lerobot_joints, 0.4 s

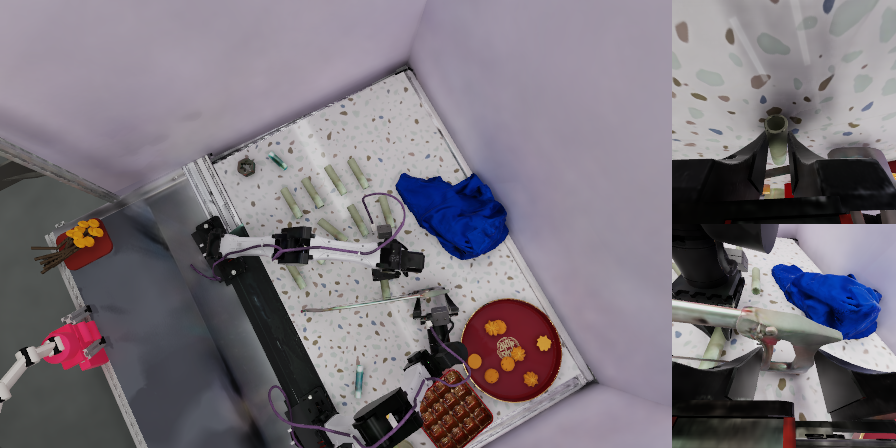R joints 1 118 56 46 -61 -25, 461 -151 91, 44 89 -13, 89 -41 18, 72. L joints -38 148 135 -76 0 -103, 380 -36 17, 1 -1 -100, 91 -41 1, 25. Camera 219 -13 1434, 9 13 -99, 84 -54 0
{"right_j1.pos": 1.4, "right_j2.pos": 117.7, "right_j3.pos": 55.9, "right_j4.pos": 46.1, "right_j5.pos": -61.4, "right_j6.pos": -24.5, "right_grip.pos": 80, "left_j1.pos": -38.0, "left_j2.pos": 148.1, "left_j3.pos": 134.8, "left_j4.pos": -75.8, "left_j5.pos": -0.3, "left_j6.pos": -103.4, "left_grip.pos": 28}

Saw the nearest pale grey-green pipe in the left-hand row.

{"right_j1.pos": 2.3, "right_j2.pos": 109.3, "right_j3.pos": 59.1, "right_j4.pos": 35.6, "right_j5.pos": -60.5, "right_j6.pos": -25.6, "right_grip.pos": 34, "left_j1.pos": -37.9, "left_j2.pos": 148.3, "left_j3.pos": 138.8, "left_j4.pos": -79.5, "left_j5.pos": -0.6, "left_j6.pos": -103.3, "left_grip.pos": 0}
